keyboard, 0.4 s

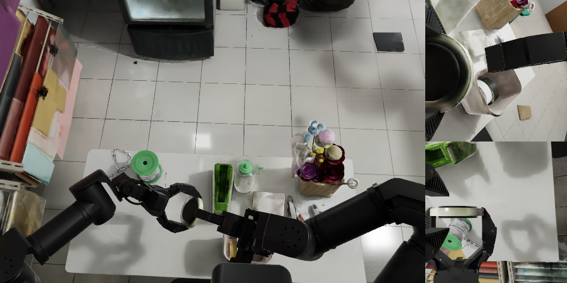R -36 1007 219, -55 76 35, -78 -62 12, 46. L -71 1080 245, 78 62 -11, -38 32 -86, 93. Camera 1262, -1 91 41, 100 2 0

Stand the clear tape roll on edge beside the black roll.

R> a5 f8 w2 L> x17
